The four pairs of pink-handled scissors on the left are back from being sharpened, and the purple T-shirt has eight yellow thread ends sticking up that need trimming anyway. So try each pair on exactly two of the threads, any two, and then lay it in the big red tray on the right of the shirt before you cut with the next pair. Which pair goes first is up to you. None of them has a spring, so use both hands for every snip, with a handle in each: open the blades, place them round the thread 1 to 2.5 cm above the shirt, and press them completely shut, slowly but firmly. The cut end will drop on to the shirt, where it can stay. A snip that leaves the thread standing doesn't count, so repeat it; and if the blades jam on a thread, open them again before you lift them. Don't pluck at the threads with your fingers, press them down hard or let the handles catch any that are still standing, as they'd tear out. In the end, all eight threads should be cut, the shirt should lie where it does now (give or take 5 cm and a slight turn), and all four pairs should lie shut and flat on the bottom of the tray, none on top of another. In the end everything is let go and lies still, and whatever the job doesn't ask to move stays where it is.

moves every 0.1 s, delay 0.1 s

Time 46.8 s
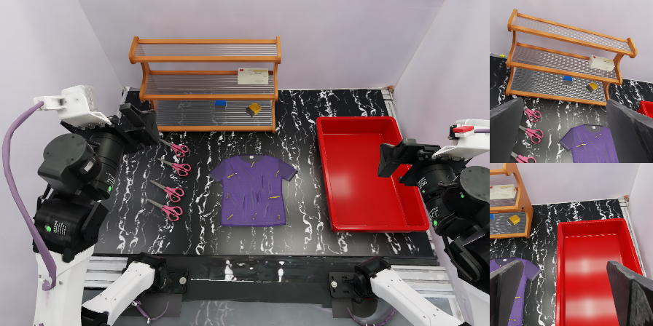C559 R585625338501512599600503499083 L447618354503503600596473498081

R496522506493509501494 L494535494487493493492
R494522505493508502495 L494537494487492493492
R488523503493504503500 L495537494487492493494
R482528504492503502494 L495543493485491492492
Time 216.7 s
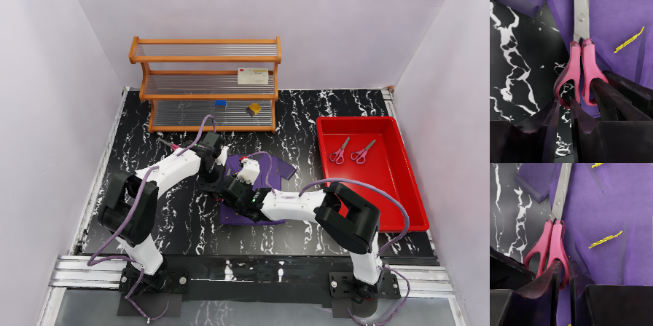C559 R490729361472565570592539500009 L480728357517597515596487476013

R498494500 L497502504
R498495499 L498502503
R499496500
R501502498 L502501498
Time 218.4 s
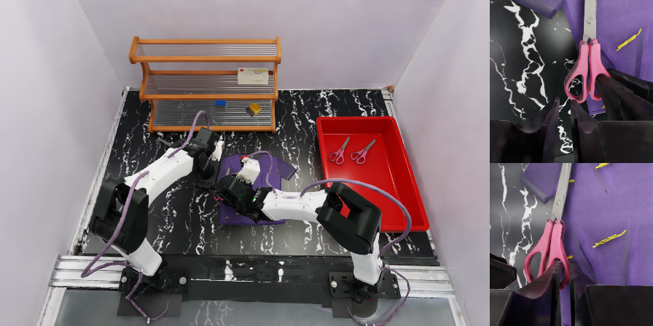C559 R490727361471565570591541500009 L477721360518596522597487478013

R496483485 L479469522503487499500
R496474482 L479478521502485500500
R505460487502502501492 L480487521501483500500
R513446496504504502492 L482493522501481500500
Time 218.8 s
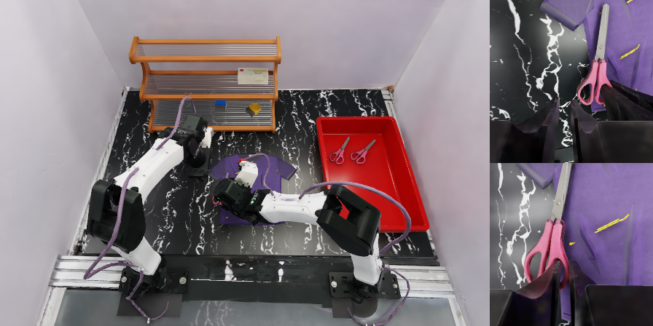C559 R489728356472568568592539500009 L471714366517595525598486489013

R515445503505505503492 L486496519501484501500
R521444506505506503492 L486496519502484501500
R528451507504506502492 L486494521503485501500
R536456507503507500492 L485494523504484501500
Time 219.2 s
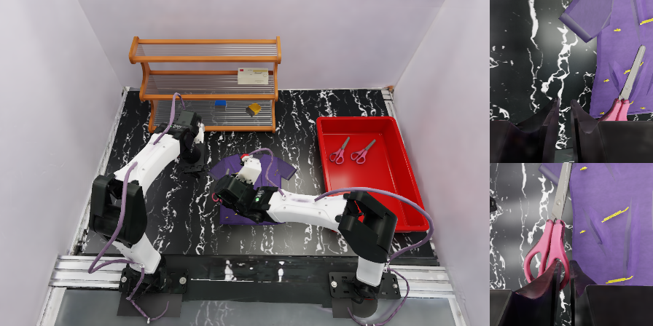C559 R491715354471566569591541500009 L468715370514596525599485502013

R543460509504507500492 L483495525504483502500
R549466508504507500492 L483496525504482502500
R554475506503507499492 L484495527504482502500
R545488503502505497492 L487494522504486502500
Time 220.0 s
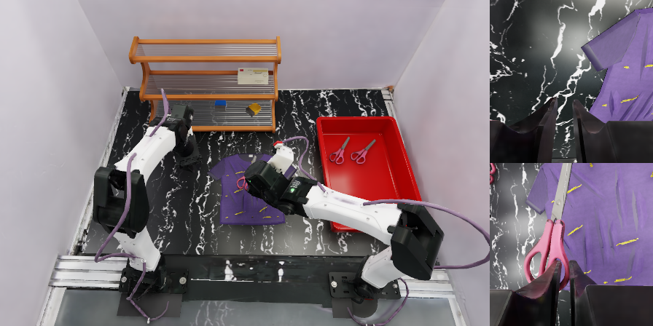C559 R513702357478564573590542490009 L462716377507596526595486527017

R537493503503501500492 L486494522505487502500
R537497501502501500492 L486494522505487502500
R546503500 L485493525505485502500
R537501501 L486494522505488502500
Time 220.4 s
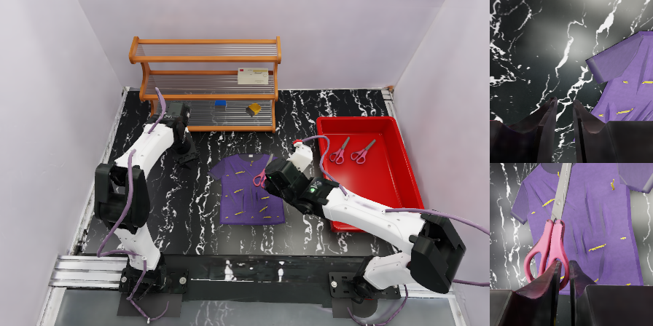C559 R525701359481564574590542487009 L459717381505596526592486536017

R535498502503500500492 L486494521504488502500
R534498501503500500492 L486495520504488503500
R542501501502501500492 L485494523505486503500
R534500502 L486495518504488503500
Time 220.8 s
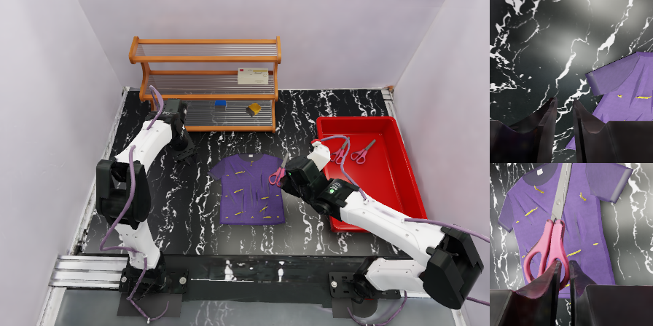C559 R537700360483564575589543483009 L457718385502596527589486544017

R533499501502500500492 L485495518504488503500
R533502500502499499492 L485495519504488503500
R542505499 L483495522504487503500
R534503500502499499492 L485495518504489503500
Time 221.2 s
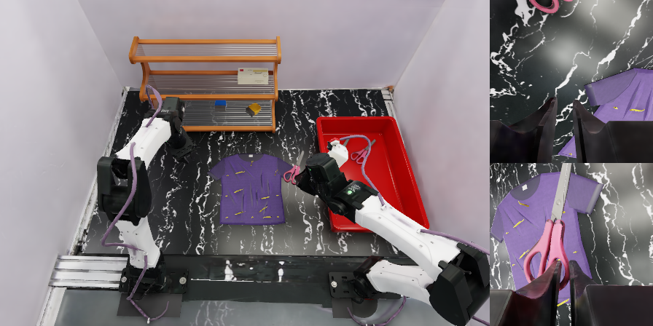C559 R549700361486563576588544480009 L455719388500596527584486552017

R531501500502498499492 L485496517504489503500
R531503499501498499492 L484497516503489503500
R540506499501499499492 L483497519504489503500
R532505499 L484496517504490503500
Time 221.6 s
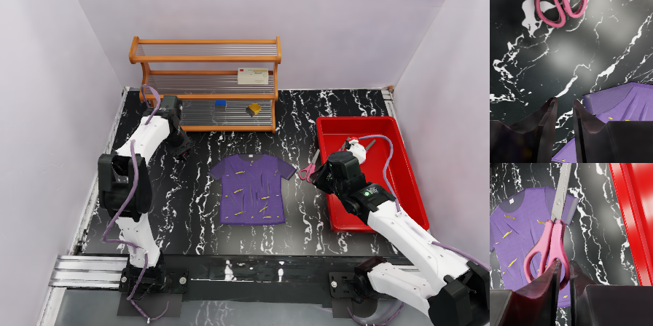C559 R560699362489562577587544477009 L453720391498596526580486558017

R529505498501497499492 L484497516504490503500
R529505499501496499492 L485497518504490503500
R539507499500498500492 L484498521504490503500
R530506499 L485497519504491504500
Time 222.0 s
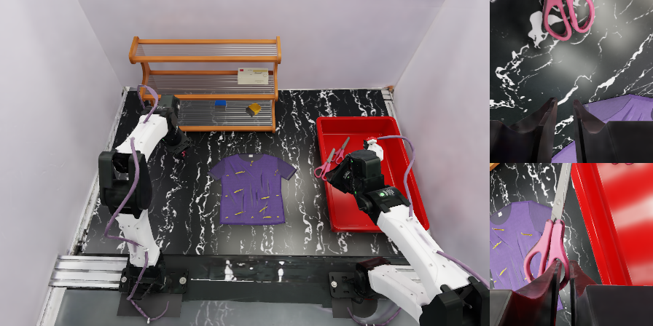C559 R572699363492562578585545473009 L451721393496597525576486563017

R525510498502496499492 L484498517504491504500
R523516498502495499492 L483498517504491504500
R532521499502496499492 L482499520505490503500
R533526502503498499492 L480501521505490504500
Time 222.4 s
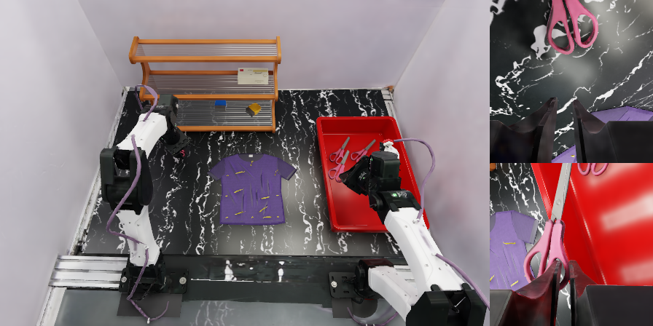C559 R584702363494564577584545469009 L448723395494597524573487567017

R524531505505496499492 L480503520505491504500
R516536506505494499492 L482501520505492504500
R510538505505494499492 L483500521505493504500
R506531508507495499492 L483499520506494504500
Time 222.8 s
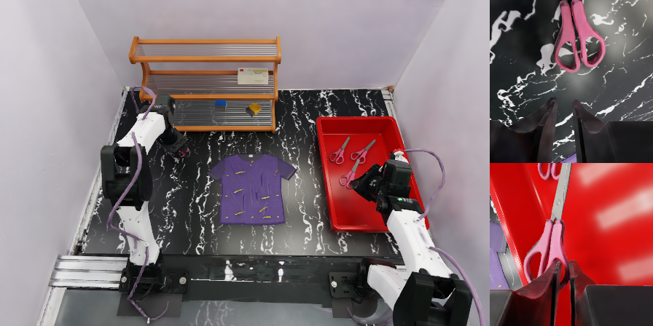C559 R593714361496566575583544466009 L445727397493597523569488572017

R503525509508495498492 L484499519506494504500
R501514509508496498492 L486497516505495504500
R502510508508497498492 L487497515505495503500
R501508507508497498492 L487497514505496503500
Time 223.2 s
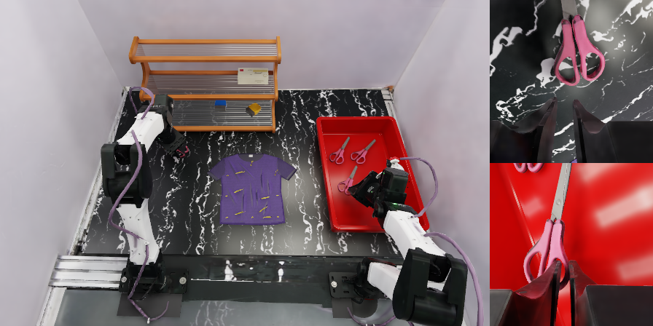C559 R594723362495566575583545467009 L443729400492597523567488573017

R501511505507497499492 L487497514505496503500
R501513503505497499492 L488496514505496504500
R501509503505497499492 L489497513504496504500
R500506503505497498492 L489497513504496503500
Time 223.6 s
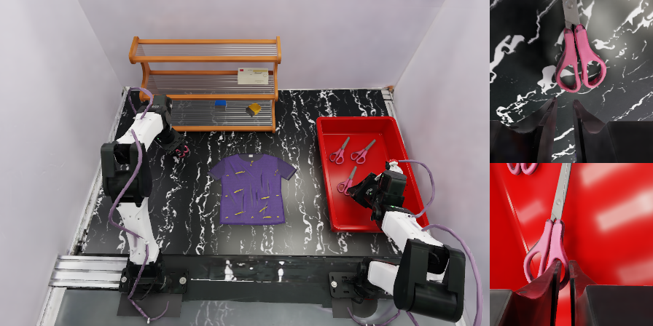C559 R595726363495564577583545468009 L442730400492597524566487574017

R500506502505497498492 L489496513505496503500
R500508501504497499492 L488495514505496504500
R500510500503498499492 L488494514505496504500
R499507500503498499492 L489494513505497504500
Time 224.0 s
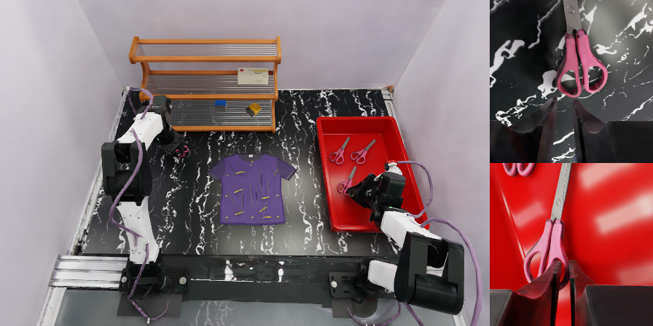C559 R595729363495563577583545469009 L442731401492597523566488574017

R499503500504498499492 L490494512505497504500
R499500500504498499492 L490493512505497504500
R499500500504498499492 L490493511505497504500
R498501499503498499492 L490493511504497504500
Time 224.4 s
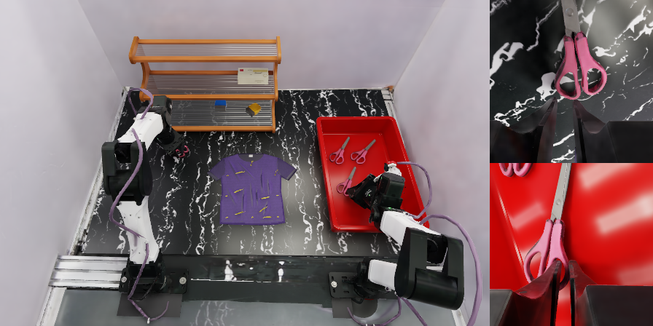C559 R596730364495563578583545469009 L442731401491597524566488574017

R498501498503498499492 L491493510504497503500
R498501498502498499492 L493493508503497502500
L496497504
R500497501
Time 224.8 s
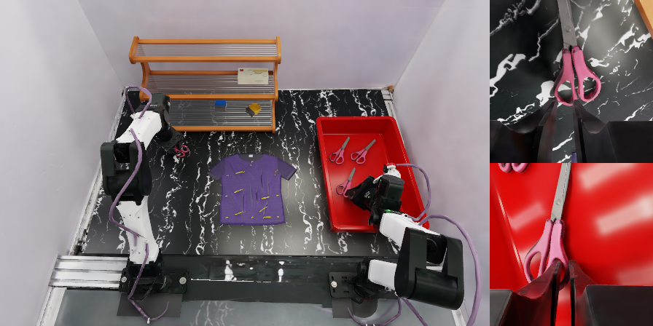C559 R595731363494562578584545470009 L439730404488596527564487576017

R500497501
hold
hold
hold
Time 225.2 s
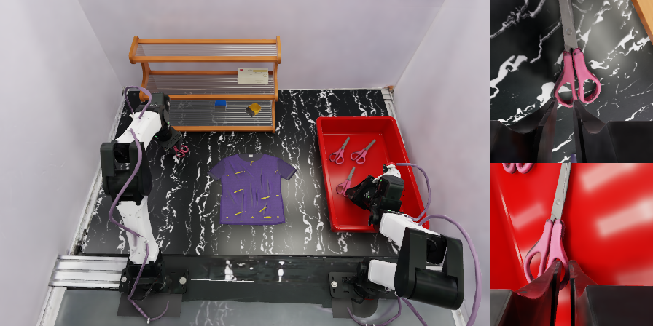C559 R595730363494561579585545472009 L439729404487595527563487576017

L502501499
L502501499
L502501499
L501501499
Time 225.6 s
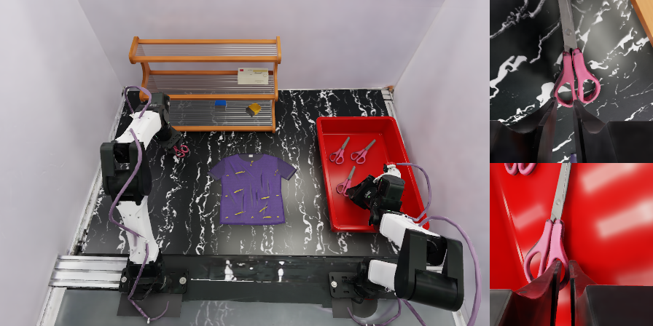C559 R595730363494560580585545472009 L439729404487595527563487576017

L501501498
L501500498
L501500498
R500501499499500500514 L501501496
R500501499499500500508 L500502495
R500501499499500500507 L500505494498501500500
L500508494
R502497498 L500511493496501500500
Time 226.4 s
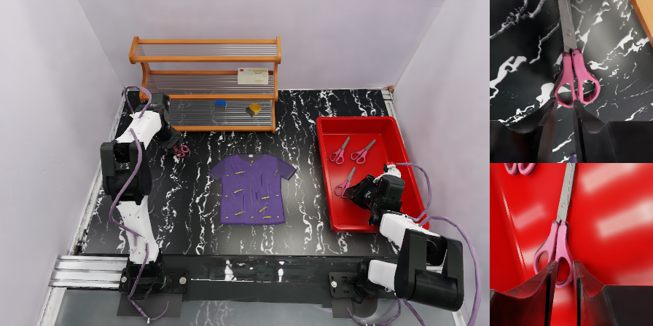C559 R595730363494560580585545472017 L439729404487595527563487576017

R504493497 L500515492496501500500
R507484494 L500518491495500500500
R509476493 L500519491494501500500
R507464493 L500518491495501500500
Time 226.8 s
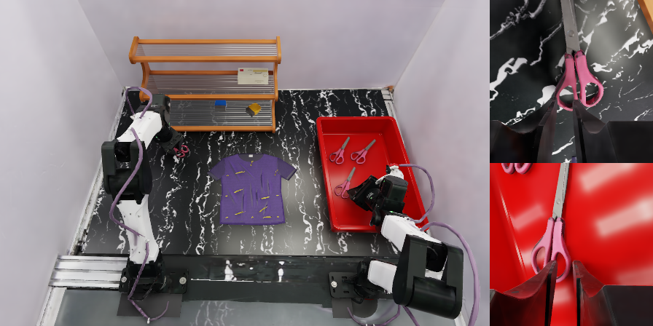C559 R596729362495561579584545471017 L439731404487596526563488576017

R505456495 L500516492495501500500
R501464496 L500512493496501500500
R495472495497497501500 L500509493497501500500
R491481494495498502500 L500508493
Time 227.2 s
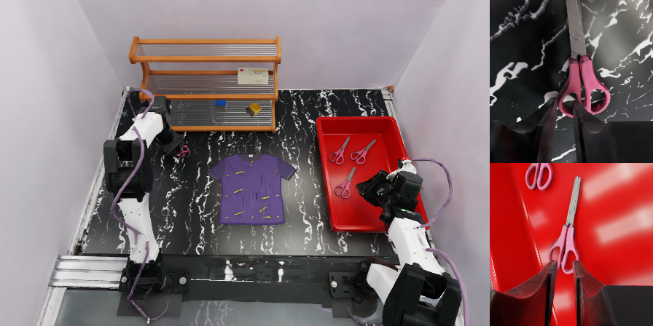C559 R599715361496558582585545472017 L439735403487597522563491577017

R490481496495498502500 L500507494
R491477499 L500507494
R493481502 L500507494
R495484501 L500507494
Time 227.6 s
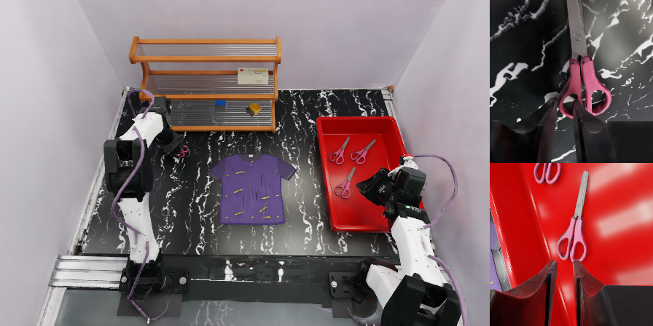C559 R598711359494560580585545472017 L439735403487597522563491577017

R496487502 L500507494
R496485503 L500506494
R496482504 L500504497
R497482505 L500504497
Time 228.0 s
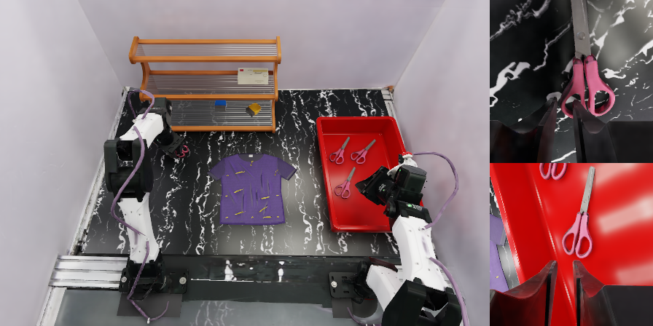C559 R596709358492562578585545473017 L439736402487597521563491577017

R498482505 L500504497
R499485505 L500504497
R499488504 L500504497
R500490504 L500504497
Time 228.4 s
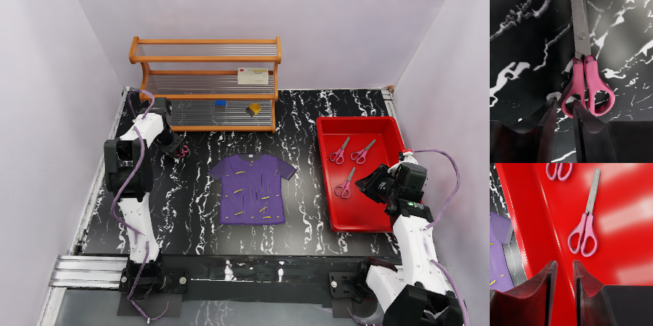C559 R595706359492562578585546473017 L439736402487597521563491577017

R500490504 L500504497
R500490505 L500504497
R500490506 L500504497
R500491506 L500504497
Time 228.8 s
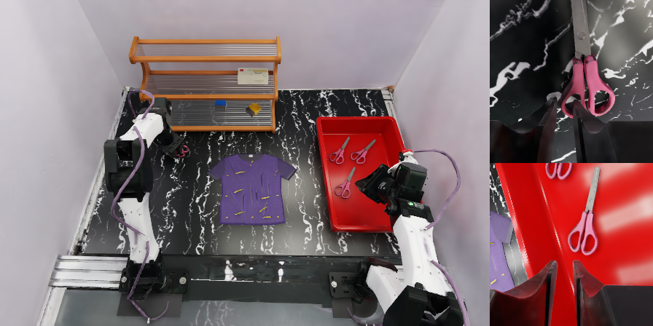C559 R595706359492562578585546472017 L439736402487597521563491577017

R501495504 L500504497
L500504497
L500504497
L500504497
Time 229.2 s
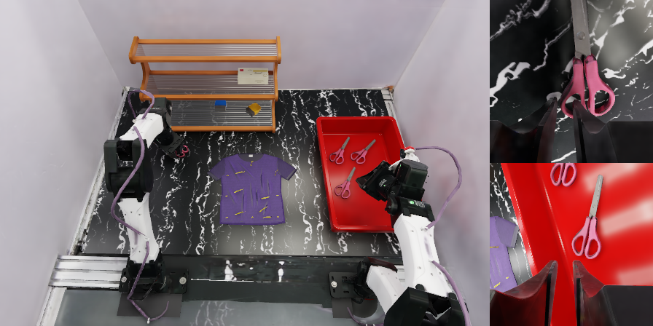C559 R595703360494561579585546472017 L439736402487597521563491577017

L500504497
L500504496
L500504497
L500504497
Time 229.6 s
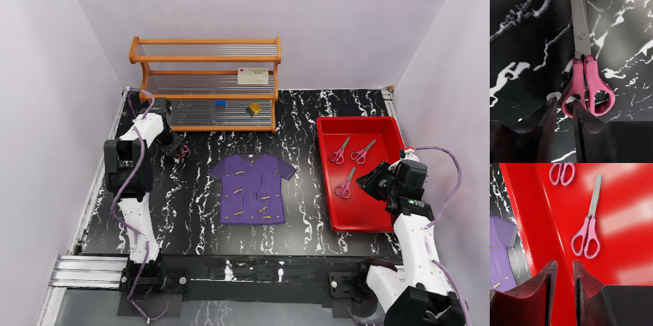C559 R595704360494561579584546472017 L439736402487597521563491577017

L500504497
L500504497
L500503497498500500483
L500501497498500500483
L500501497498500500489
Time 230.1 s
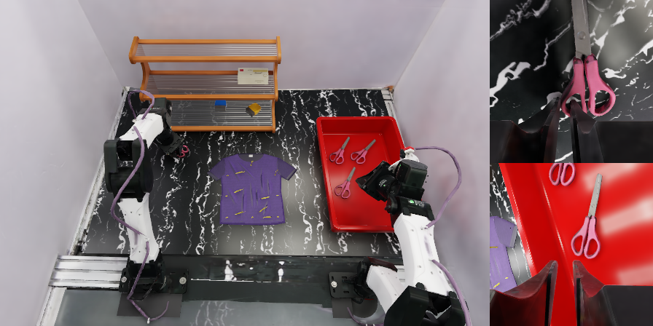C559 R595704360494561579584545472017 L439736402487597522563491577011

L500500497499500500494
L500500497498500500494
L500500497498500500494
L500500497
L500500497
L500500497
L500500497
L500500498
hold
R497499499 L500495499
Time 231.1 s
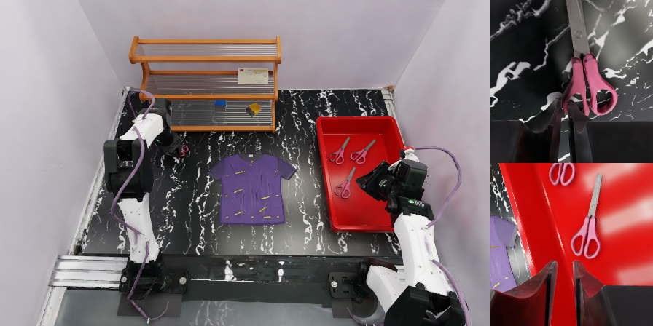C559 R595704360494561579584545472017 L439736402487597521563491577007

R493498498501499500500 L500489499
R488497497501498500500 L500479499
R483497496501497500500 L500469500
R480497494501497500500 L505456503503502500494
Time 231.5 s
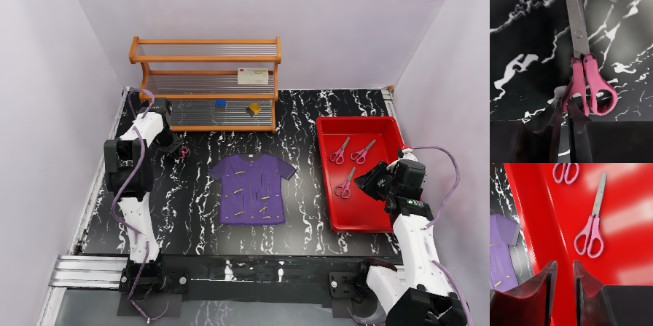C559 R593703360492561579585546474017 L439735400488598516564495577007

R478498492500497500500 L509447503505504500494
R485501491 L509454503506504500494
R485503490498499501500 L518456496506508499494
R484505489497499501500 L529456491507513499494
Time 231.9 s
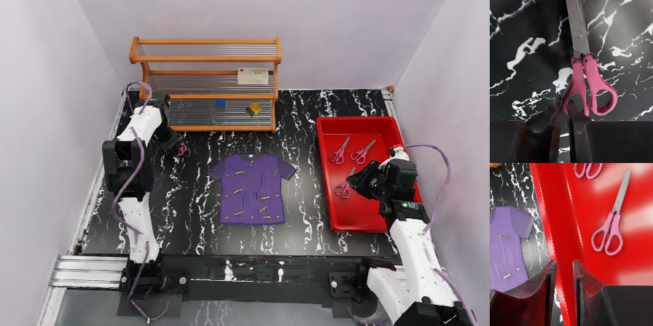C559 R586701360488558581586546479017 L439729398488598513564498577007

R481505489496498501500 L534455490508515499494
R477505488497497500500 L541459487508518498494
R477504488497498500500 L542468483507518498494
R478503488497498500500 L539477481506518498494
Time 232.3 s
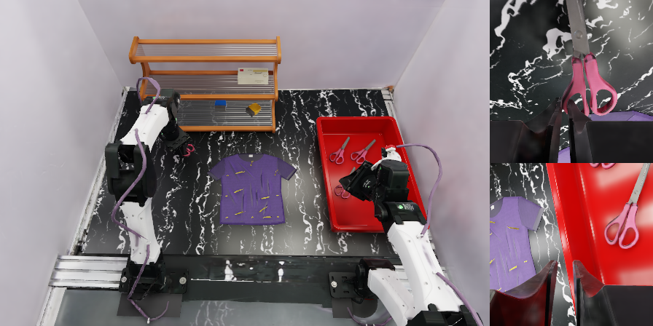C559 R580700358484558580587547483017 L448722394490598514574498567007

R477502488498498500500 L541481480505518497494
R476503488498499500500 L542480481506519497494
R476502489498499500500 L540478485508518496494
R475501489498498500504 L542478484508519496494
